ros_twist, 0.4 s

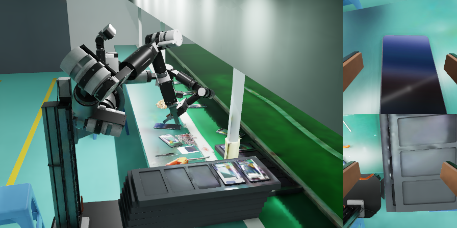R 280 -478 392, 28 3 -96, 0 -100 -3, 74. L 356 367 63, -68 33 -65, 37 93 8, 74. Camera 84 -1769 878, 13 93 -34, 99 -14 0

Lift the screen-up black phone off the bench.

right_twist: {linear: {x: 0.000, y: 0.000, z: 0.000}, angular: {x: 0.00, y: 0.00, z: 0.00}}
right_gripper: {position: 0.074}
left_twist: {linear: {x: 0.001, y: 0.005, z: -0.021}, angular: {x: 0.09, y: -0.01, z: 0.13}}
left_gripper: {position: 0.074}
